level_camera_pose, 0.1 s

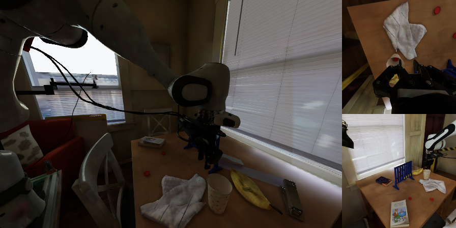R 127 276 336, -3 100 2, -24 -3 97, 46. Camera 453, 0 24 97, 100 0 0
R532569334497600502476497597046

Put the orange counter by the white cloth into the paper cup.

R521571337500600500476500597046
